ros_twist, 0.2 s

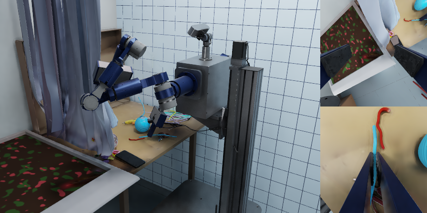R 349 25 35, 26 32 -91, 78 -62 1, 4. L 262 470 428, 50 -4 -87, -51 -82 -25, 86. Camera -709 1386 853, 55 -76 -34, -81 -58 0

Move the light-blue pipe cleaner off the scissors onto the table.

right_twist: {linear: {x: 0.000, y: -0.002, z: -0.001}, angular: {x: -0.01, y: 0.06, z: 0.02}}
right_gripper: {position: 0.000}
left_twist: {linear: {x: 0.000, y: 0.000, z: 0.000}, angular: {x: 0.00, y: 0.00, z: 0.00}}
left_gripper: {position: 0.086}
